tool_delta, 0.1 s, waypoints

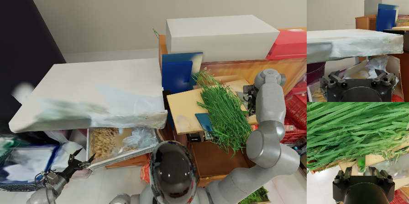R 563 707 577, 22 96 17, 20 -22 95, 47. L -420 832 400, 35 25 90, 93 -1 -36, 97. Camera 1527, -2 72 69, 100 3 0

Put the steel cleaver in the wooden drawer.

R500498520501500500499
